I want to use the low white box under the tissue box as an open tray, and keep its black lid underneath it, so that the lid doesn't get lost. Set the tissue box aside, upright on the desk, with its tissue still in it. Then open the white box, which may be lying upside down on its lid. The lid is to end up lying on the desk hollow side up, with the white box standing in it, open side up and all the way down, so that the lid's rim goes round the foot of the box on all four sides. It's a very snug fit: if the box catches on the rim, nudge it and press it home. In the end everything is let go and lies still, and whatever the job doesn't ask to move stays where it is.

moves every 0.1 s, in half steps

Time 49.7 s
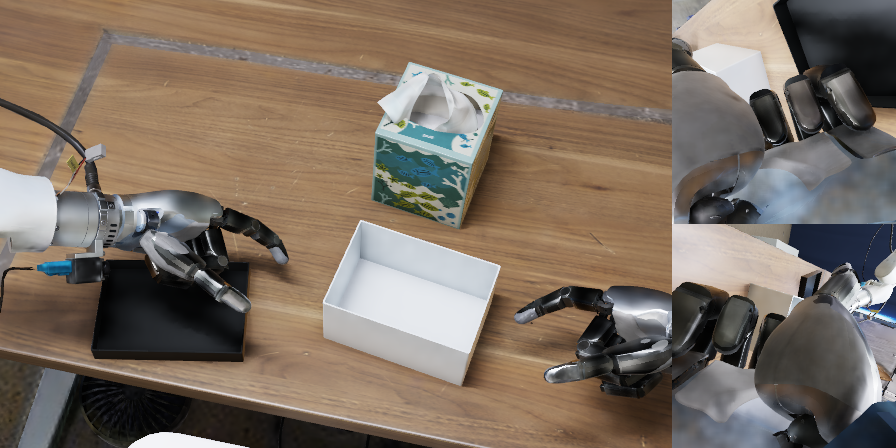C557 R548730364408526470511443418095e622658271 L478737386572540444530555578095e390677310

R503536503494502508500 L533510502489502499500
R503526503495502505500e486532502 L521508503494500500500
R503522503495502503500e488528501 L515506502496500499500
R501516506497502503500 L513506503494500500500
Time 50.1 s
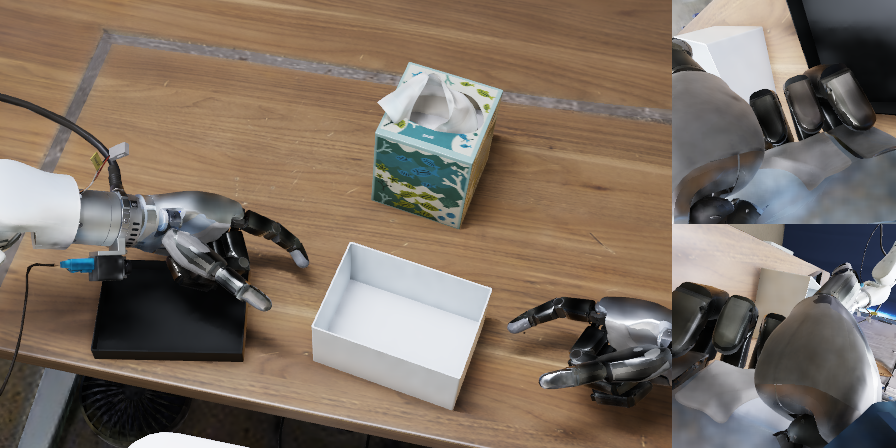C557 R548735364407521469513441420095e619664273 L483738386573536442531558575095e393680312

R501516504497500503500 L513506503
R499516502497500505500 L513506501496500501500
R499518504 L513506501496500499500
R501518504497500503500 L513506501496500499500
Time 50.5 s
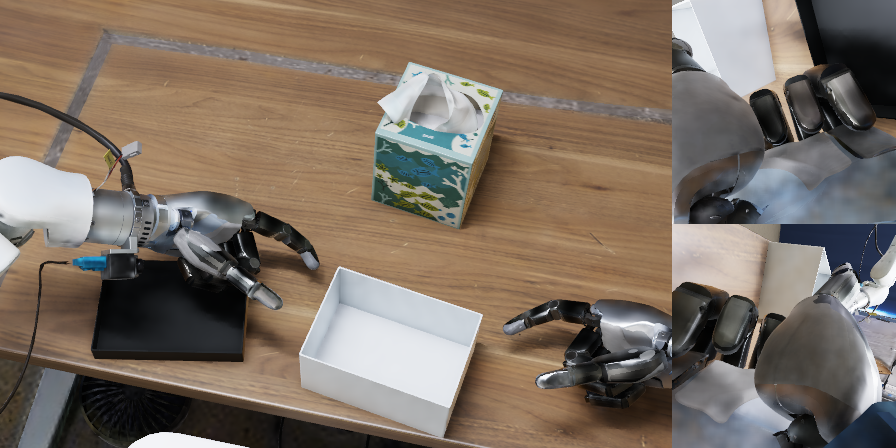C557 R547738365407518469515440421095e618667275 L486739386573534441532560573095e395681314

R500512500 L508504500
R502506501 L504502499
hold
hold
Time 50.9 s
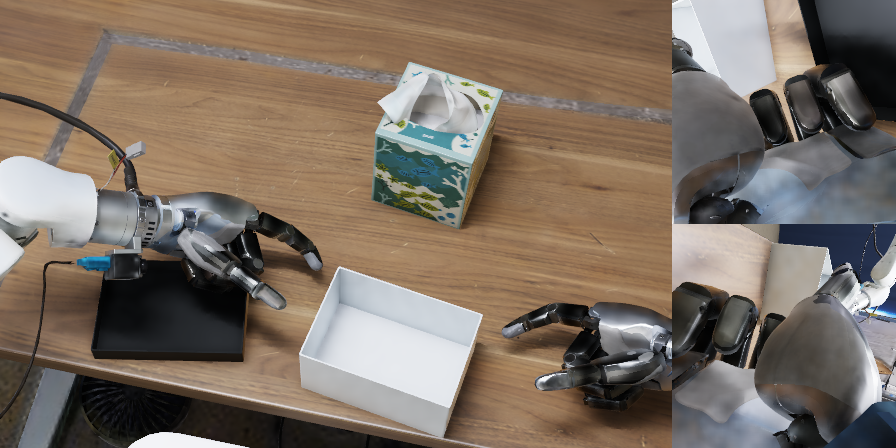C557 R547739365407517468515440422095e617668275 L486739386573534440532561573095e395681314

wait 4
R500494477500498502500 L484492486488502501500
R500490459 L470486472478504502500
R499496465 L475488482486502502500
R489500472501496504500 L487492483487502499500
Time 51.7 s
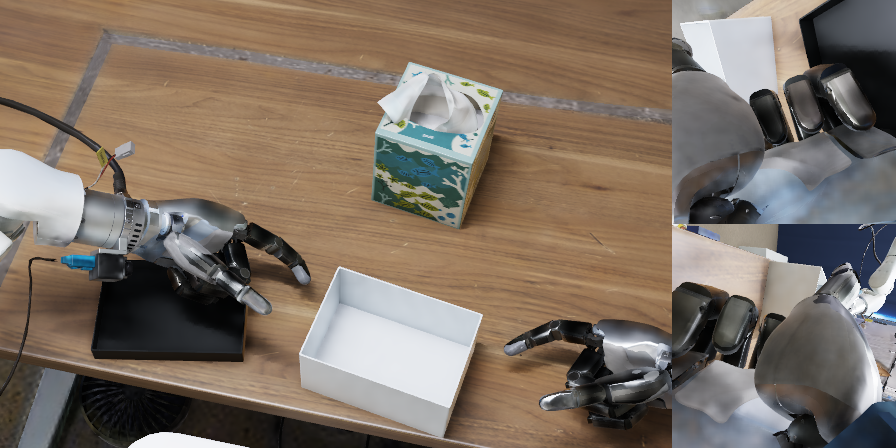C557 R547738359407516467517440422095e618666272 L483737382571527435533568565095e394679314

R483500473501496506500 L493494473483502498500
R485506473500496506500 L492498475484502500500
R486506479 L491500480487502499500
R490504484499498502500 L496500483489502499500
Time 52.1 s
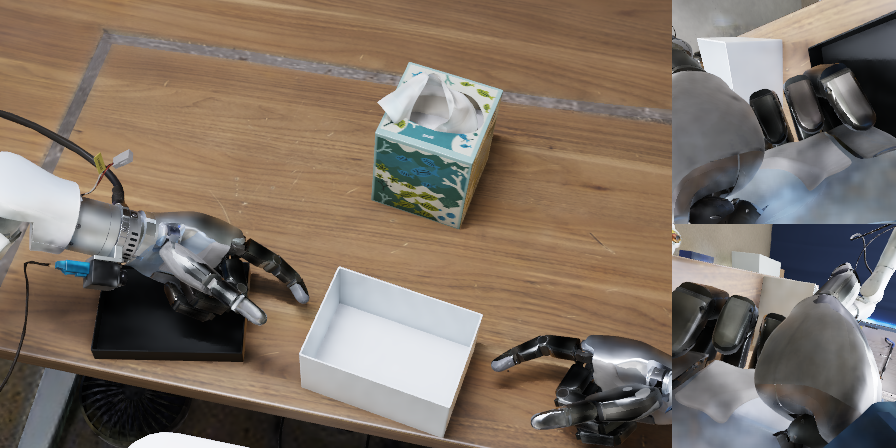C557 R544738355407513465521441422095e618668271 L482736377571520432535574558095e393679314

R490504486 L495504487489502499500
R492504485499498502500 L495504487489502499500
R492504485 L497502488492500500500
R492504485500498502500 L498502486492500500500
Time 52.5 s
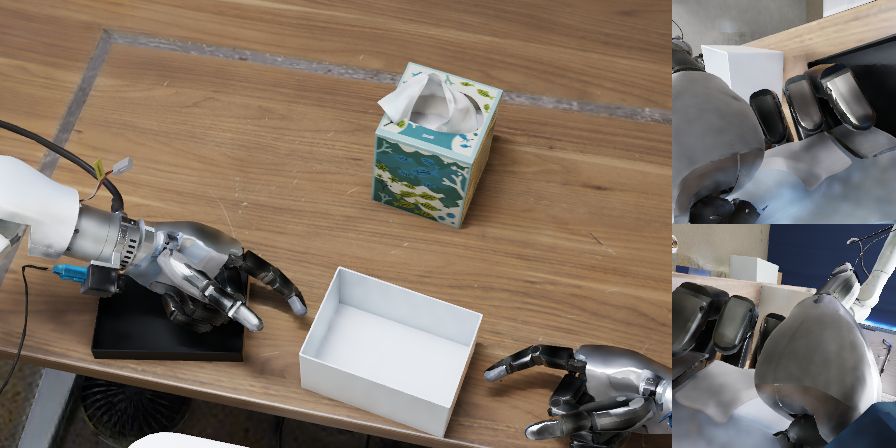C557 R542739352408512464523441423095e618668270 L482737375570515430535577552095e394679315

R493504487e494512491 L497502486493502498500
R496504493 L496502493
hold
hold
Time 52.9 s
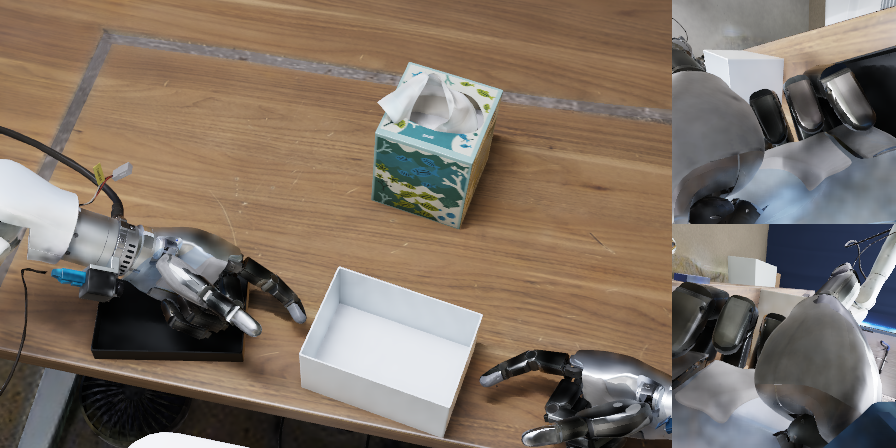C557 R542739351408511463524441422095e617669269 L481737374570513429536578550095e394679315

hold
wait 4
R486502503 L513498493
R473502509 L526498487
R471496509501500504500 L525496485
